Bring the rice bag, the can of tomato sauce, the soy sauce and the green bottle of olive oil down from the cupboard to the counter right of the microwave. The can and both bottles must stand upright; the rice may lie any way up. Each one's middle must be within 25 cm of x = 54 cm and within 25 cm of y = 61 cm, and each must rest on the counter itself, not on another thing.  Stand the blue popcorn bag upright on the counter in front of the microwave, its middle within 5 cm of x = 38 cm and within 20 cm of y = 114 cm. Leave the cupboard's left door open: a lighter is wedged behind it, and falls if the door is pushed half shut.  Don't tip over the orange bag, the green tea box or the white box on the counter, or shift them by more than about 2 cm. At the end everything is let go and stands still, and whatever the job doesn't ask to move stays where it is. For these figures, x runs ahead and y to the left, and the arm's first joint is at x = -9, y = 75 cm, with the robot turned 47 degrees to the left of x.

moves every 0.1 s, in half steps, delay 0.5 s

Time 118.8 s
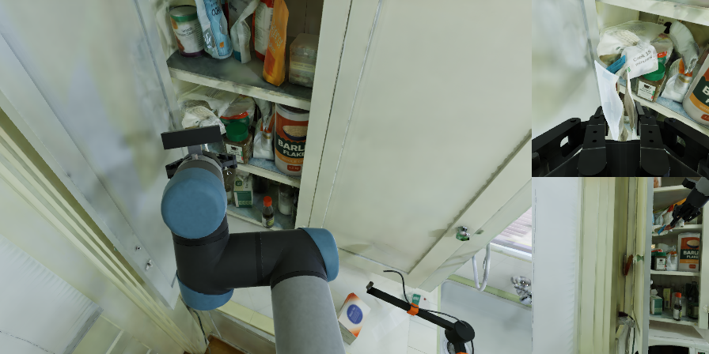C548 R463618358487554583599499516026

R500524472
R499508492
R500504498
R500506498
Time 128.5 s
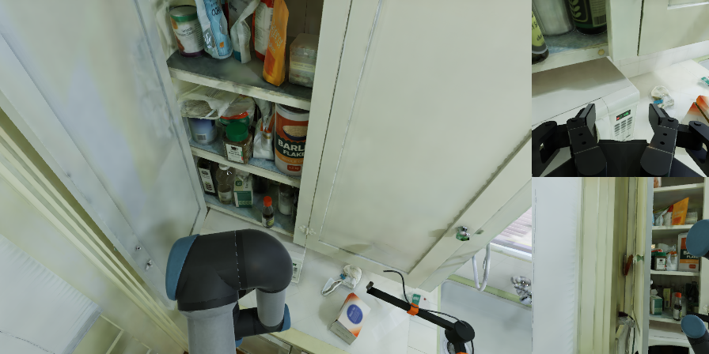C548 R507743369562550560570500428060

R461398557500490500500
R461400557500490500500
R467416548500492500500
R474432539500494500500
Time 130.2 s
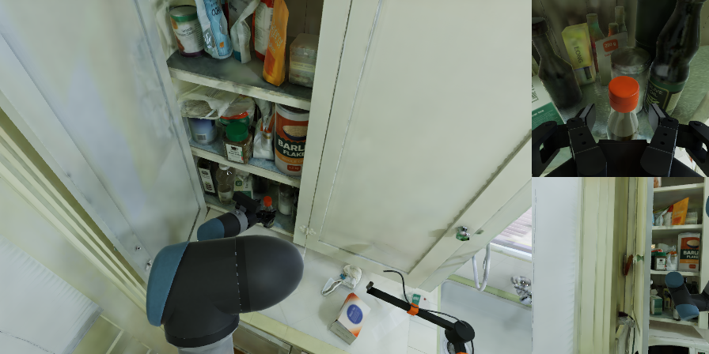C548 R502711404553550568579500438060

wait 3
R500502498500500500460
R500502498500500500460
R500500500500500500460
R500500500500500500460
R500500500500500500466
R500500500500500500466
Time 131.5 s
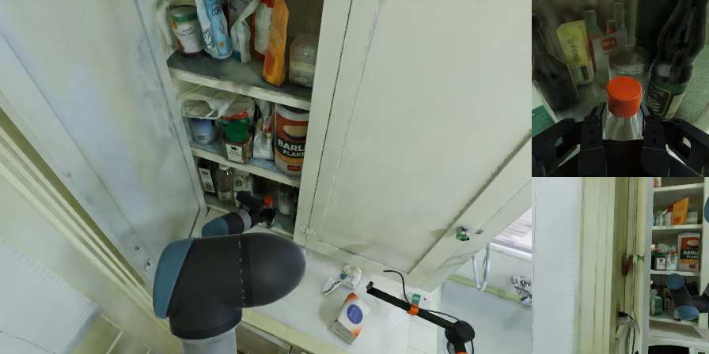C548 R503712405553550568579500438035

R481466469
R490480487
R498492500
R500492500
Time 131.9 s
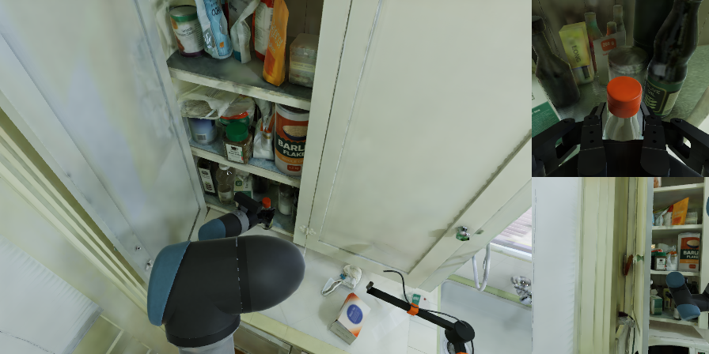C548 R500708400553550568579500438035

R500492500
R498492502
R498494502
R500494500
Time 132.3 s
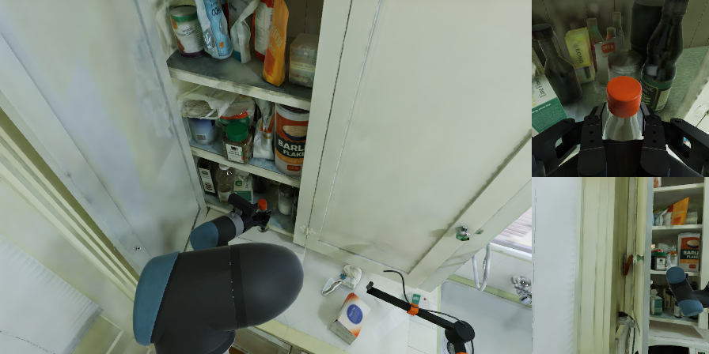C548 R498705396553550568579500438035

hold
hold
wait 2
R506530485498504500490
R522604438498516502490
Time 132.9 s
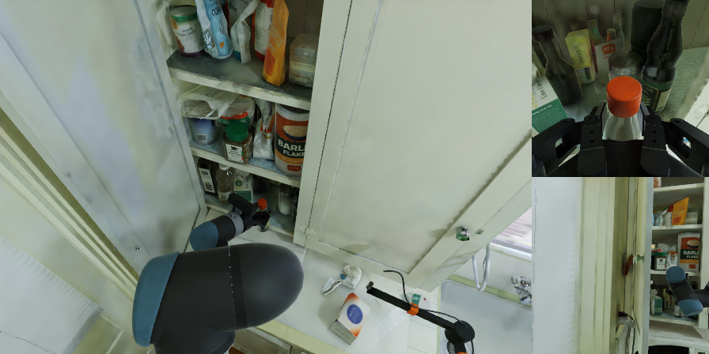C548 R498704396553550568579500438035

R544690369496530503490
R560736306498542502490
R542656360498528500490
R543628349500528498490
R543604349500524498490
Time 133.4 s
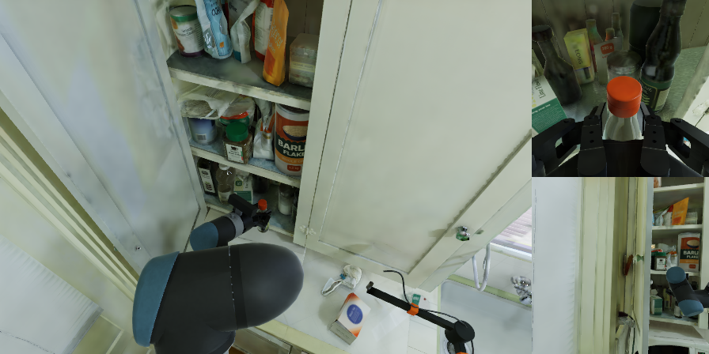C548 R499707394554550567578500437035

R544602343499526496490
R521542426500512498490
R505512479
R499504496
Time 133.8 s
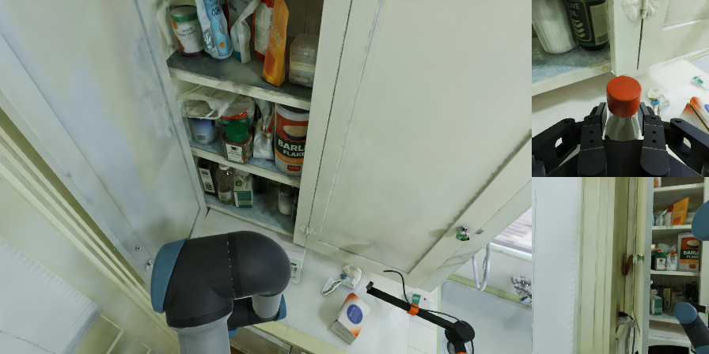C548 R508740366567551554563501422035

R500504498
R500504498
R500504498
hold
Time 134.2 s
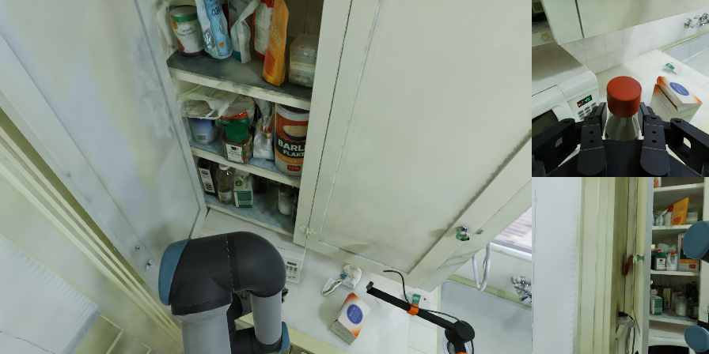C548 R513753347573550546553500415035

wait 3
R513514506500504500490
R550550520500516500490
R599598539500534500490
R647642543500548502490
R678666534500556500490
R692674512500558500490
R681662493500556498490
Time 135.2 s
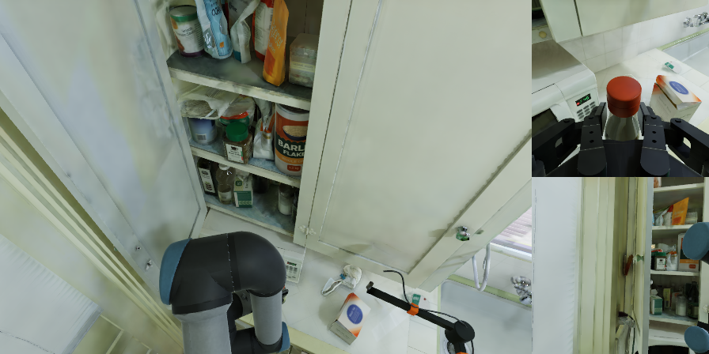C548 R515755348574550545552500414035

R648634478500546500490
R596588481500530498490
R545538489500514500490
R512508498
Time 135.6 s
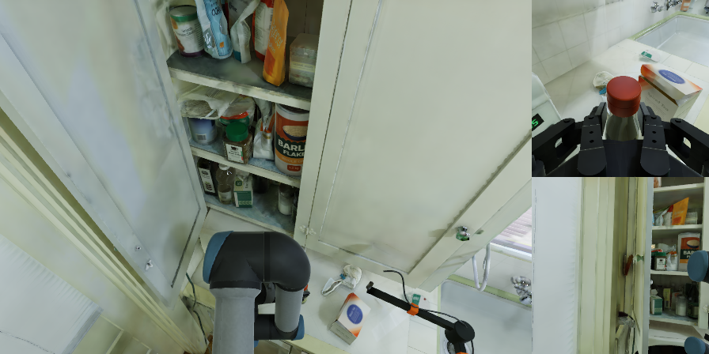C548 R545784354585550517520500402035

hold
hold
hold
hold
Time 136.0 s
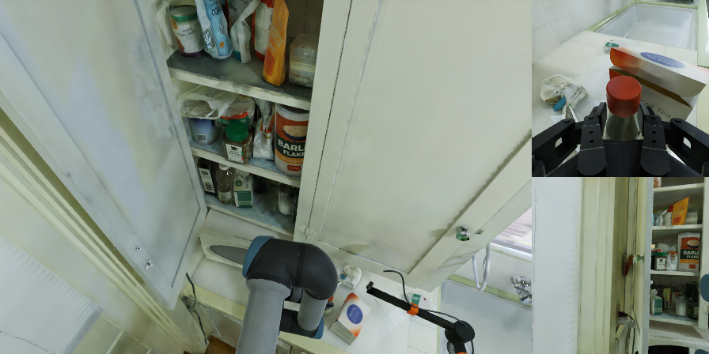C548 R566803351587550498498500400035

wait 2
R502498502502500500521
R502498502502500500521
R500498502500500500521
R500500500500500500515
hold
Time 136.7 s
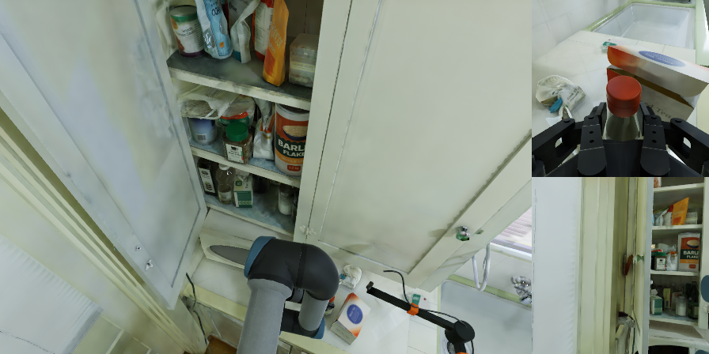C548 R566803351586550498498499400035

hold
hold
hold
hold
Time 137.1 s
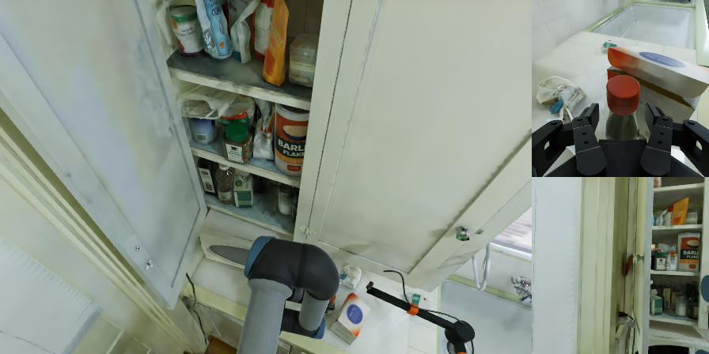C548 R566803351586550498498500400054

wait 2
R478486500
R453468499
R426442504500496498500
R412428506500494498500
R407416513501486494513
R410412518503480491513
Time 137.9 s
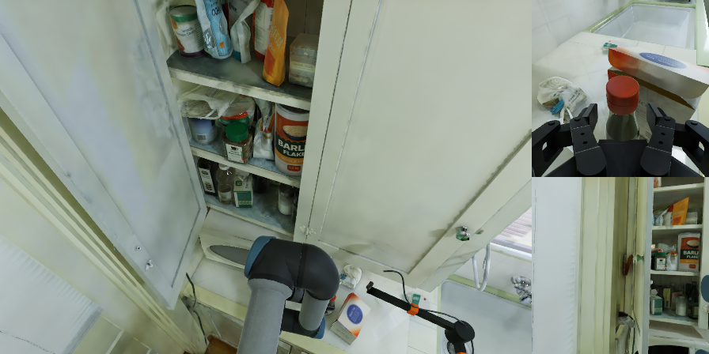C548 R565802351586550498498500400055

R415408524504470489512
R415406526504468489500
R415404528504466487500
R413404528504466487500
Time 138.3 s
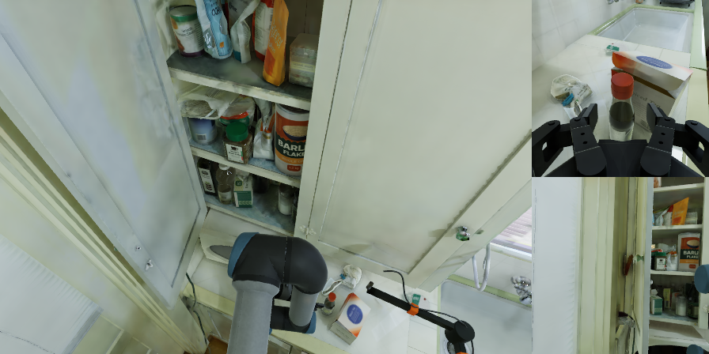C548 R552793352587550500501500400056

R415404528504464487500
R415404528504466487500
R420402533504470487500
R425400536504474487500
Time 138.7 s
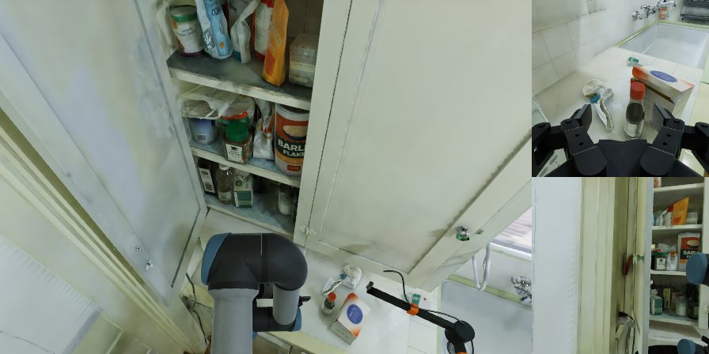C548 R537777356588544517518501402068

R436396545506480487500
R443394550506484487500
R457392560508492489500
R463390563508496489500
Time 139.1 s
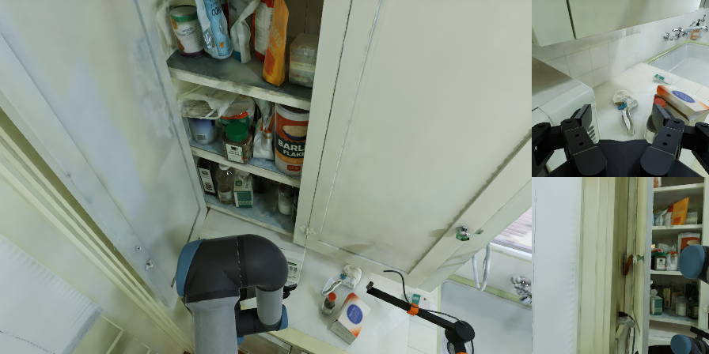C548 R519758361585535539542501409068

R477390569508502489500
R481392570506504489500
R498396577507508491500
R511400579507510491500
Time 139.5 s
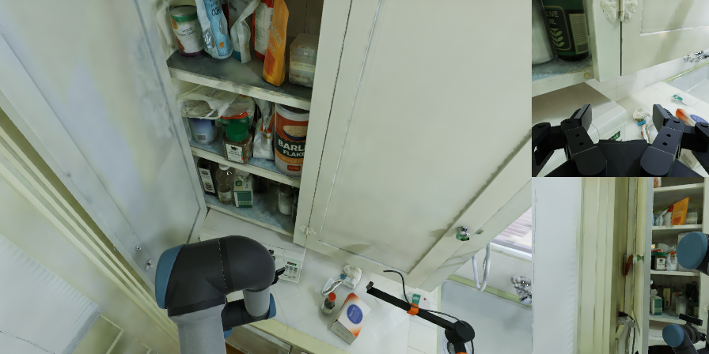C548 R509740370583527549551499414068

R531408582505512493500
R542416582503512493500
R542432570502512498500
R533444555502510498500
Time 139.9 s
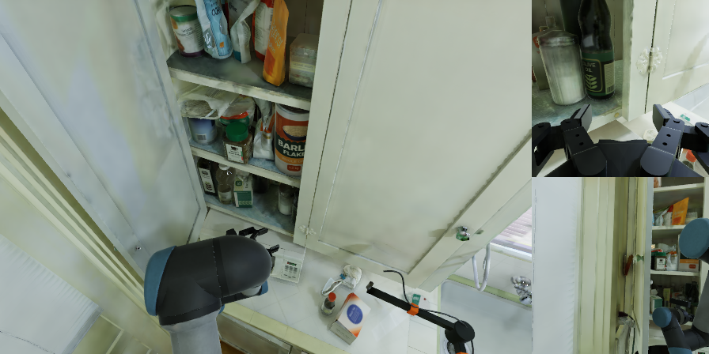C548 R505724381585520549550500413068

R517470528502506500500
R508484511
R502496500
hold
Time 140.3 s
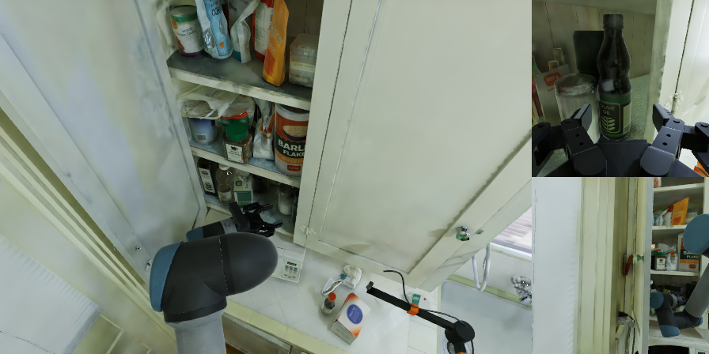C548 R511709396589515543544499410068

hold
hold
hold
R522498511500506500500
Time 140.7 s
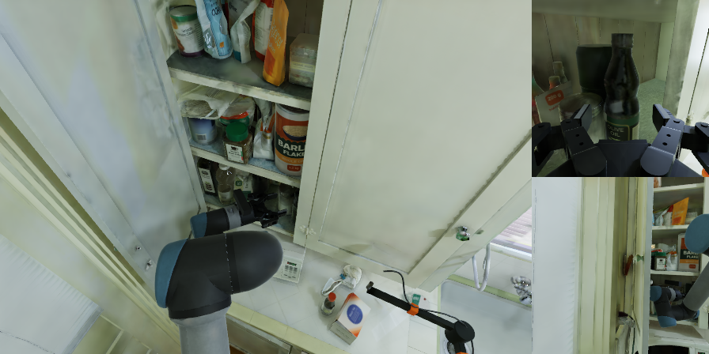C548 R514704401590514540541500409068

R570498535502520498500
R614500553501532496500
R609500545501530496500
R558502521500516498500
R517504505
R500506500
R500506500
R498506500
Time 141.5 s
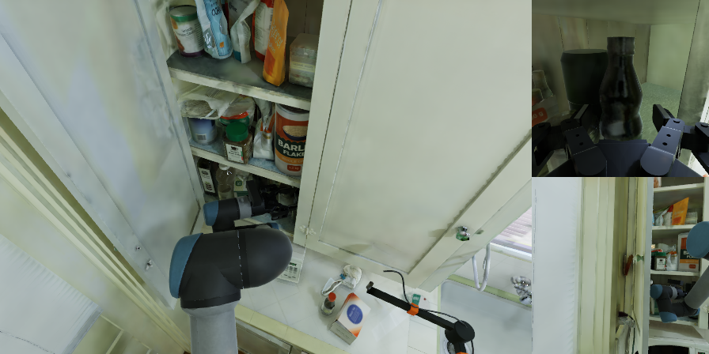C548 R530703409596512526526500403068

R498506500
R500504500
hold
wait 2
R500500500500500500460
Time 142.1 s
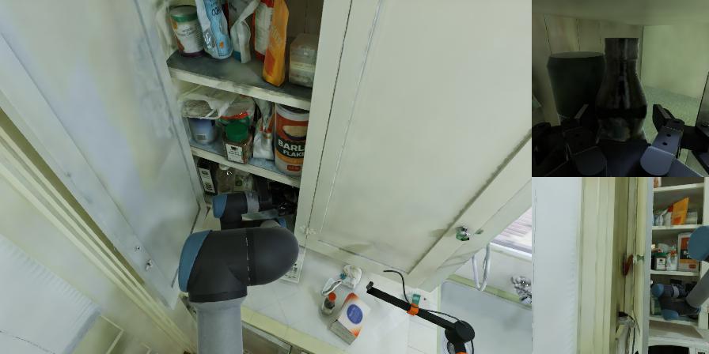C548 R532703409596512524524500403068

R500500500500500500460
R500500500500500500460
R500500500500500500460
R500500500500500500460
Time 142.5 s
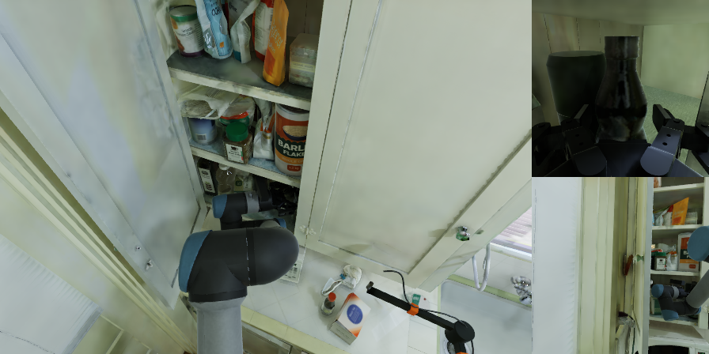C548 R532703409596512524524500403068

R500500500500500500460
R498490498
R495480497
R496482499
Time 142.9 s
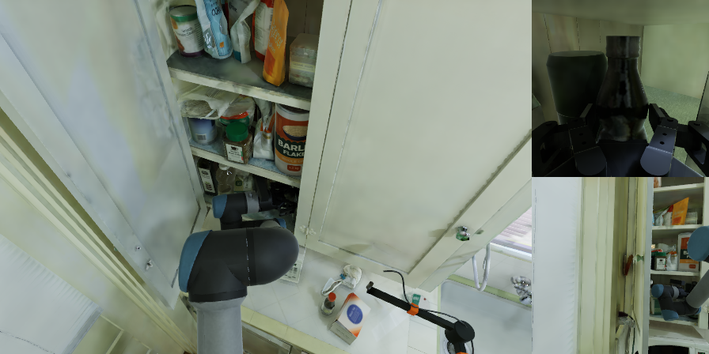C548 R532703409596512524524500403059

R498486498
R500492500
R500492498
R500490500
R500492498
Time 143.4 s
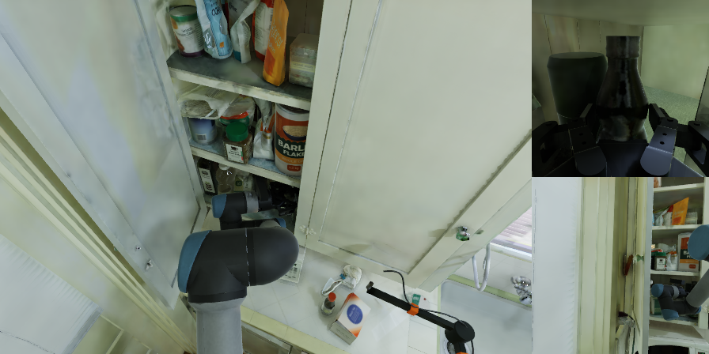C548 R531702409596512524524499403059

R500492500
R500494500
R500494500
hold
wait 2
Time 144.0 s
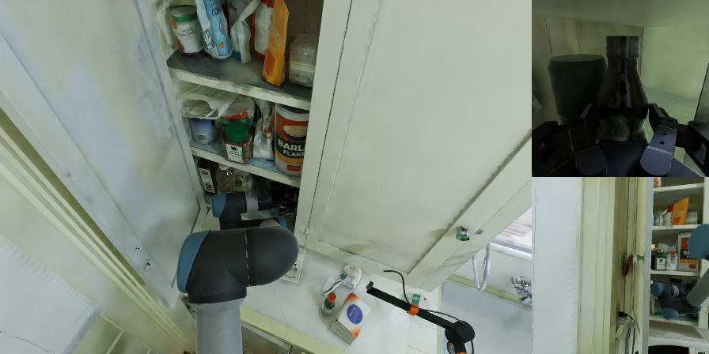C548 R531701409596512524524499403059

hold
R495500497500498502490
R484502490501492504490
R467506481499482506490
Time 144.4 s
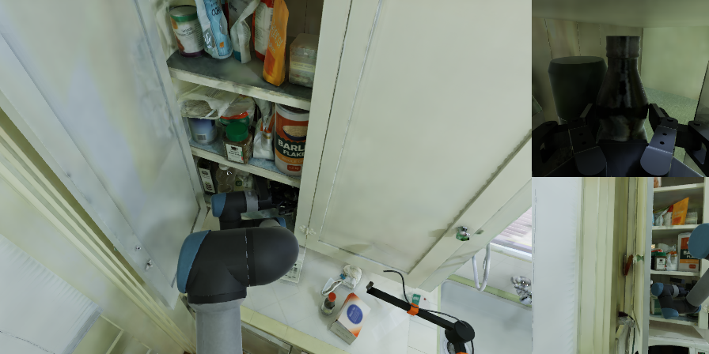C548 R531701409596512524524500403059

R451506469497474507490
R435502458497466509490
R423496448499460508490
R413490437499454506490
R409482427500450502490
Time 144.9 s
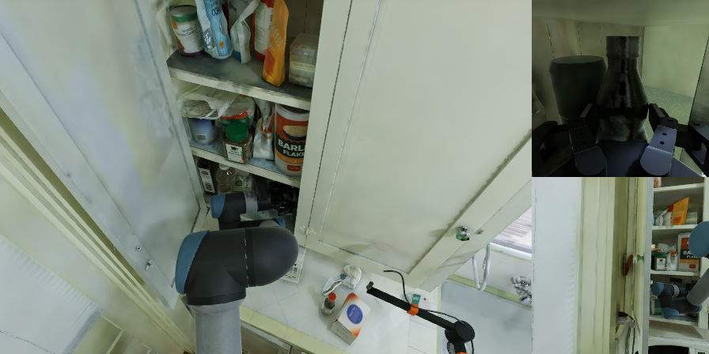C548 R530701408595514527527500404059

R408472420500448500490
R409464413502448498490
R413458411503452495490
R423456413505458493490
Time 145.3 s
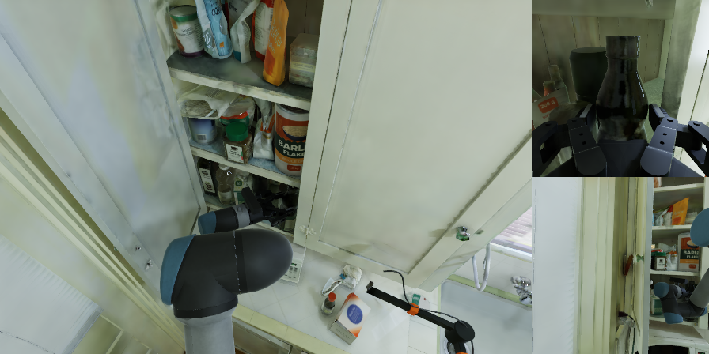C548 R518701399587518547547501412059

R437460423505464493490
R452468439505472495490
R469480460504482497490
R485492482502492498490
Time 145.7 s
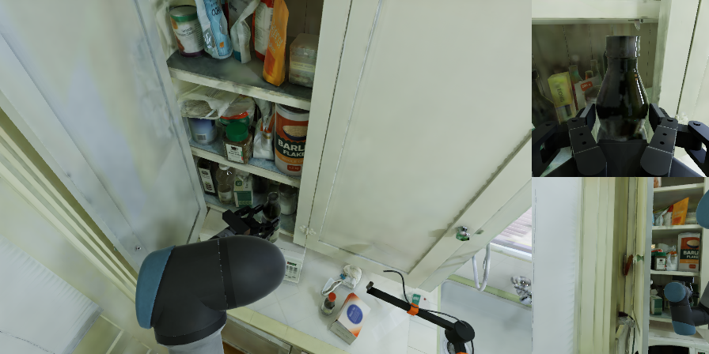C548 R501696384567518572573501432059

R495500497
hold
R498504500
R498504500
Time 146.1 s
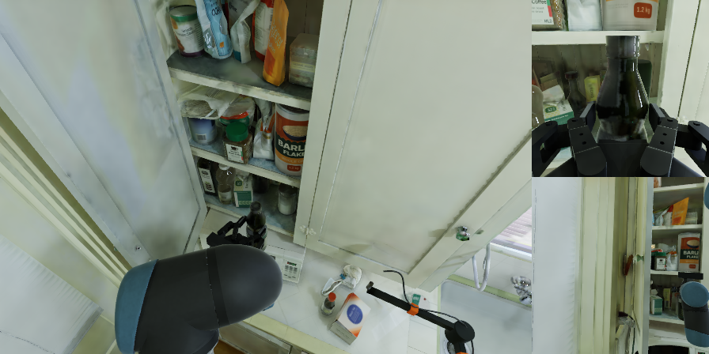C548 R490688370550512586586501449059

hold
hold
R505514503
R522544509
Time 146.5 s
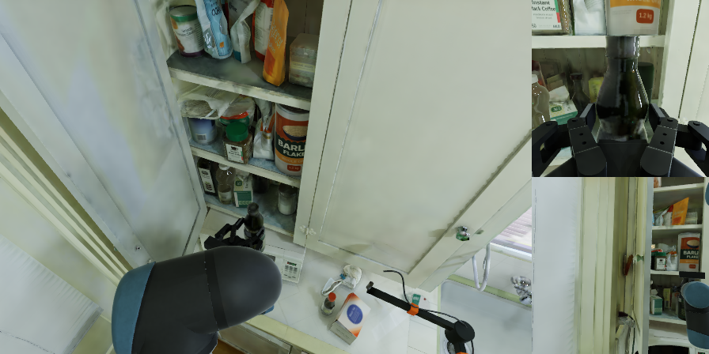C548 R489688370549512586587500450059

R545586513498498500490
R567624512498496500490
R582652503
R591666485500496500490
R592670467500494500490
R586660446500494500490
R572642434500494500490
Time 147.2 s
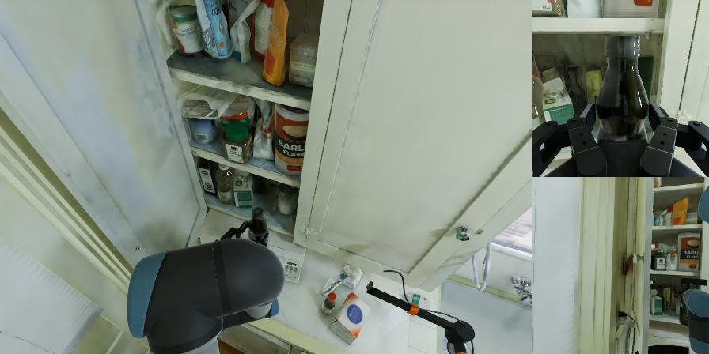C548 R496701371548513587587500452059

R558616430
R539588439
R524554460
R509524482
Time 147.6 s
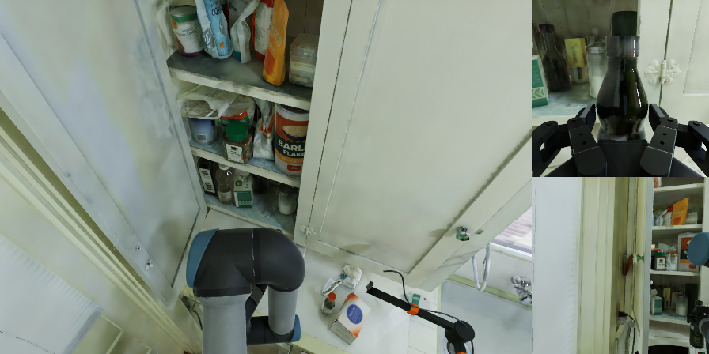C548 R512731366545512589589500455059

R503506495
hold
hold
hold
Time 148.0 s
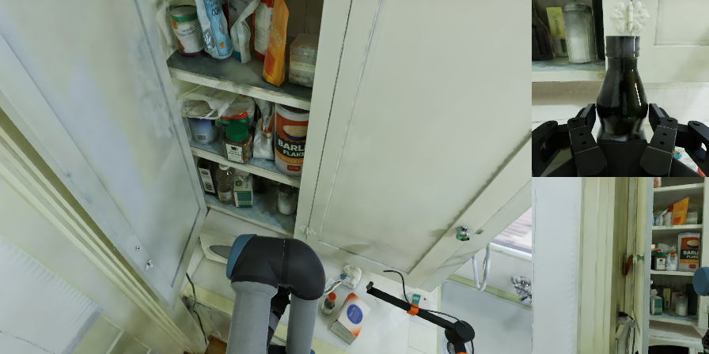C548 R519747356544512589590500456059

hold
R509510503
R524540512500508500490
R549580525500518500490
R568616532500526500490
R580636530500530500490
R585644525500534500490
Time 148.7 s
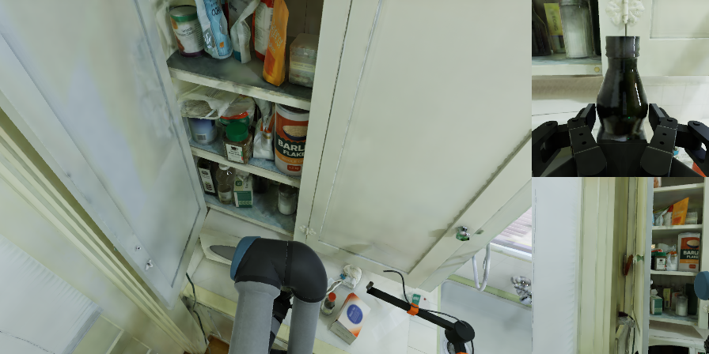C548 R520749355544512589590500456059

R582638517500534500490
R572622509498530500490
R557596501498524500490
R536562498500516500490
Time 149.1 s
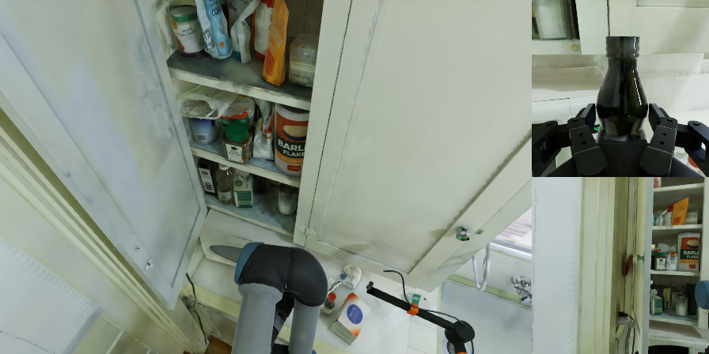C548 R529764359553512584584500446059

R518528497500508500490
R504508499
R502500500
hold
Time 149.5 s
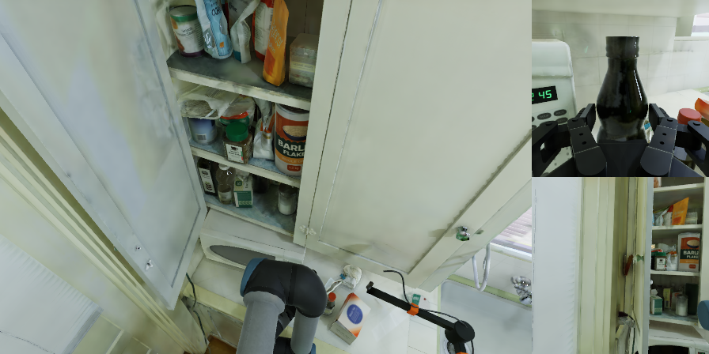C548 R543788362569512571572500431059

hold
hold
hold
R500498502500500500514
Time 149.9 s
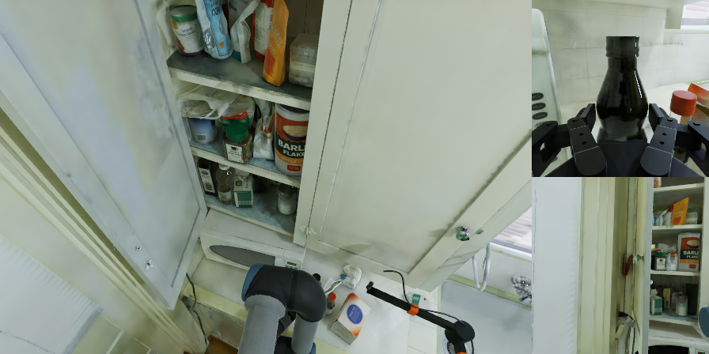C548 R546794362572512568568500427059

R500498500500500500514
R500498500500500500514
R500498500500500500510
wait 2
R486484486495500505500
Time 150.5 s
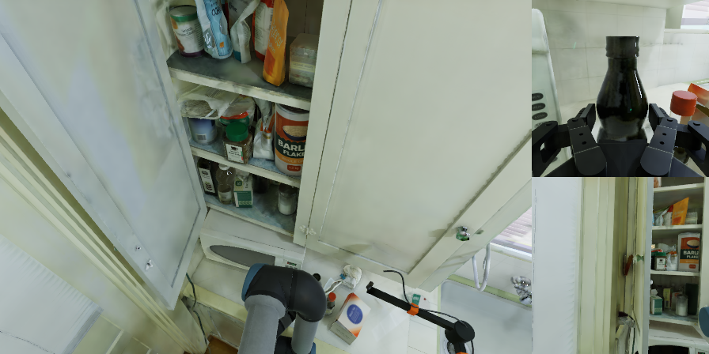C548 R546793362573512568568500427061

R472468474490500512500
R457448470488498514500
R454442477488496514500
R444424493491488509500
R436410504493482505500
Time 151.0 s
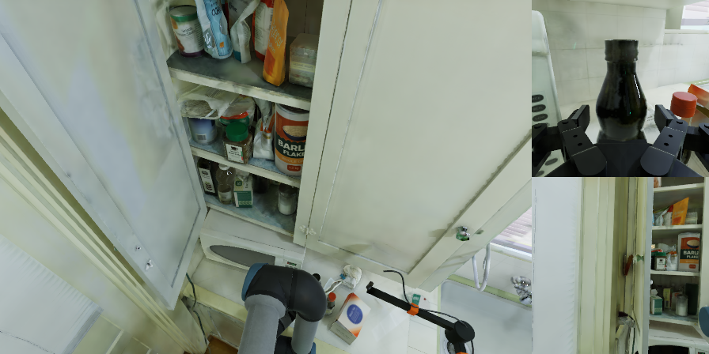C548 R546793362573513568568500427072

R430398515494478503500
R428396518494478503500
R428396518496478503500
R428394518496478503500
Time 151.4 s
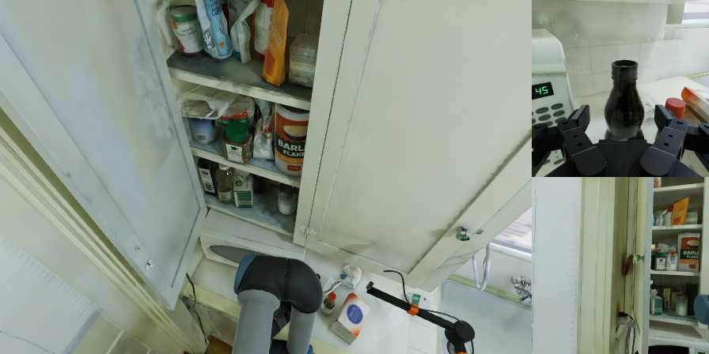C548 R538782357569524568570500429072

R432392519496480503500
R436390518496482503500
R442388517498484500500
R444388517500484498500
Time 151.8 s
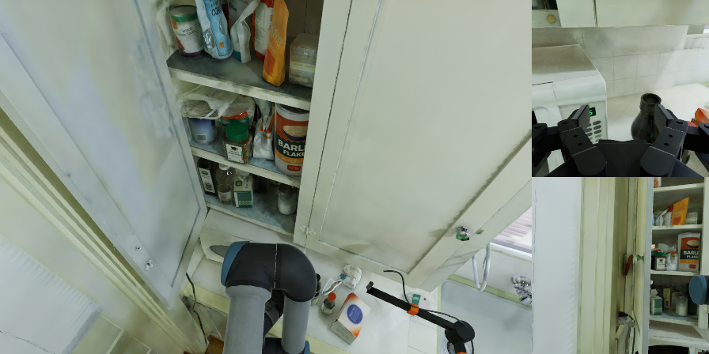C548 R527765360560527575578500438072

R450384518500486498500
R452384518502488498500
R458380515501490496500
R458380515501492496500
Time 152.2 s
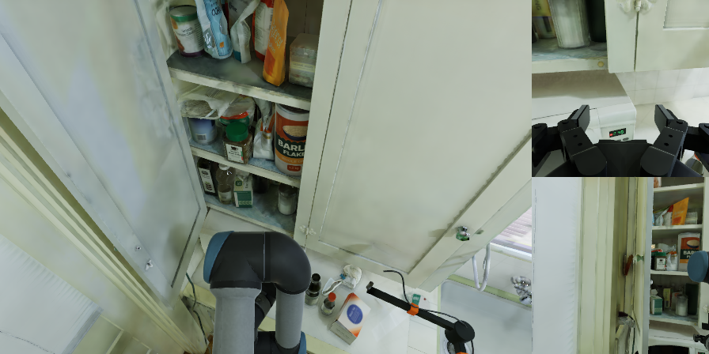C548 R515745363550530581585500447072

R462380514501492496500
R462380516501494496500
R462380514501492496500
R462378514501492496500
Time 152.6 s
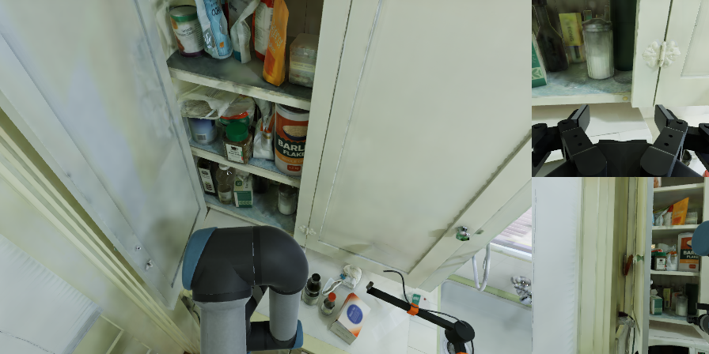C548 R506724366544529585589499454072

R462380514501492496500
R462380516501494494500
R462380516501494496500
R462378516503492495500
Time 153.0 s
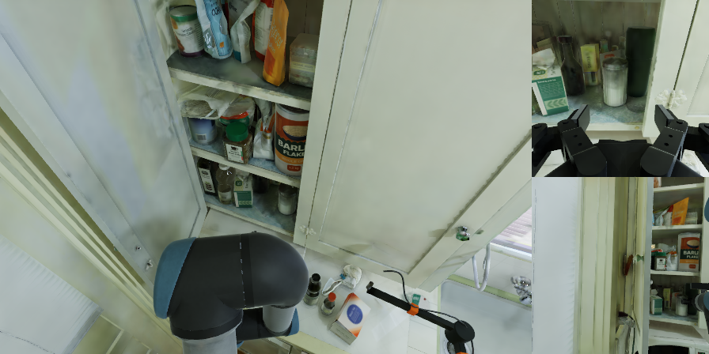C548 R499699369541526587591496459072

R462378516503492495500
R460378517501492494500
R462378516501492496500
R462378516501492496500
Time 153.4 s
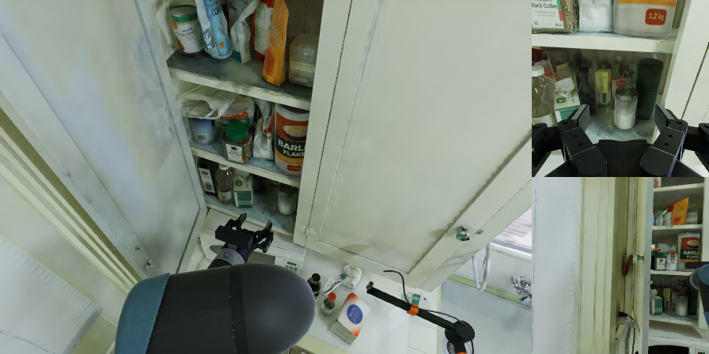C548 R493679372538525589592494462072

R462378516503492495500
R460378517503494495500
R460378517503494495500
R462378516501494496500
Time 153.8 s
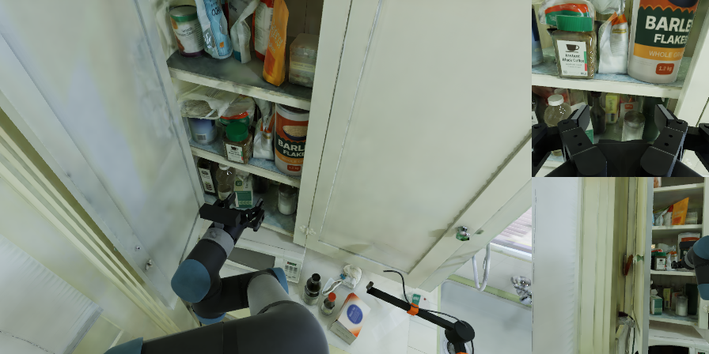C548 R486657374535523591594492466072

R463378520501492496500
R463378524501492496500
R465380534501492496500
R468380540501492496500
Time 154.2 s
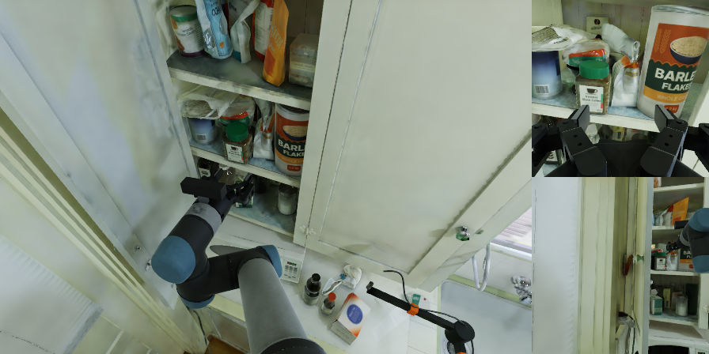C548 R480635377531520593595490470072

R471386549503494495500
R472388555503494495500
R474394565501494496500
R475398571500492498500
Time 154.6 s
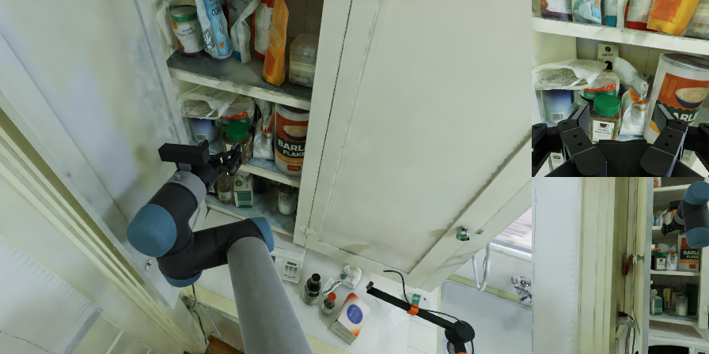C548 R472610382527518594596487475072

R478404578502494498500
R481406582502494498500
R483410584501496496500
R485410583499494496500
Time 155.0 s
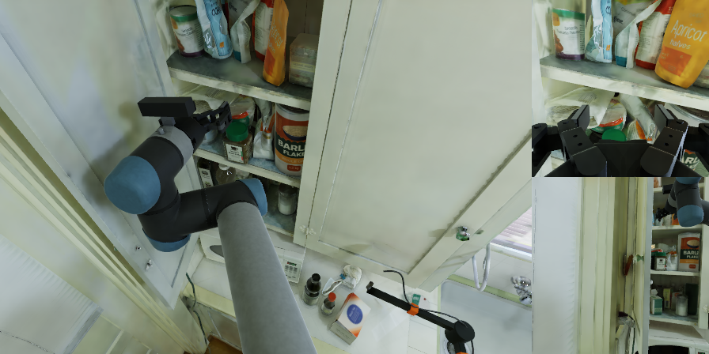C548 R468588391524516596596485478072

R487428569
R489444556500496498500
R493476532
R495494517
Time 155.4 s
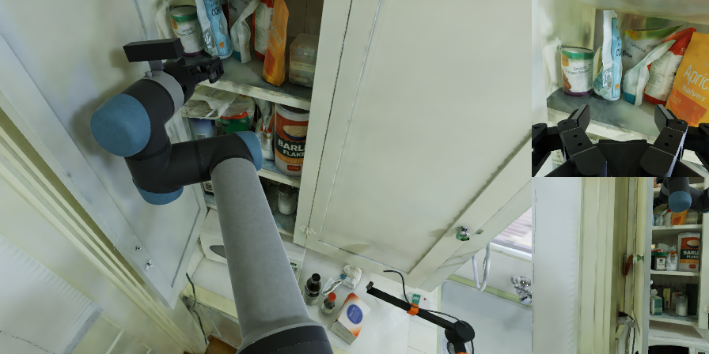C548 R465572403521515597597485481072

R497508507
R499506504
R499506504
R499506504
